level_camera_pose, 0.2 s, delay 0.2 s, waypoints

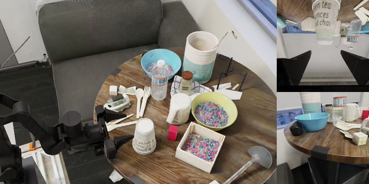R -39 844 580, 95 7 29, -29 2 96, 85. Camera 989, 0 76 66, 100 0 0
R490711395595507529471502596085

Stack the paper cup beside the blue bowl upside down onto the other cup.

R488709395595507529471502596086
